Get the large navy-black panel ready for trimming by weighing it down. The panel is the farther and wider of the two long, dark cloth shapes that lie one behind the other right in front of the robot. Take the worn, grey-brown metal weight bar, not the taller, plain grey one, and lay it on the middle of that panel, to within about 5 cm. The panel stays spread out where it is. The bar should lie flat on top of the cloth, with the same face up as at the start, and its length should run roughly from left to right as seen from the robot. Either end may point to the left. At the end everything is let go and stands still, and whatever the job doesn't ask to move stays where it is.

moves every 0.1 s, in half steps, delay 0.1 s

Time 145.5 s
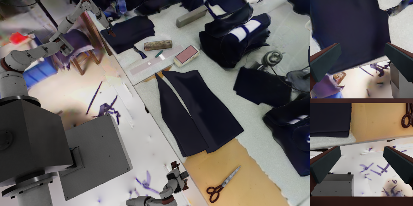C571 R545744233535592516540501408078e478742193 L433748474528595509529501404078e347721435 E500517

B519493492
B519493492
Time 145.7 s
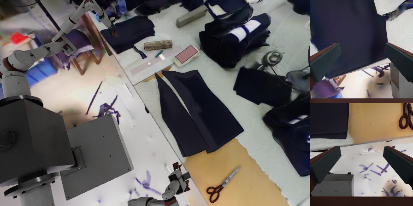C571 R547744232535592516539501408078e480742192 L437748474528595509528501404078e351721436 E500517

B519493492
B519494492
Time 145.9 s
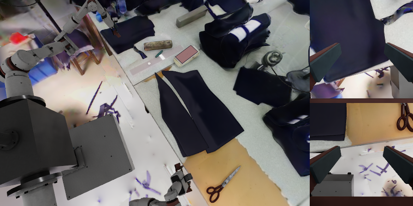C571 R550744230535592515538501408078e482742192 L443748474528595509527501404078e356721436 E500517

B519494492
B519494491
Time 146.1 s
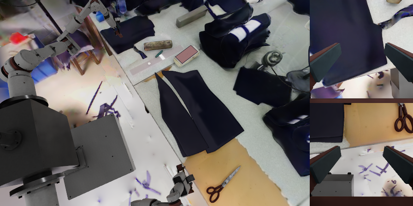C571 R552744229535592515538501407078e484742191 L447748473529595508526501404078e360721436 E500517

B519494491
B519494492
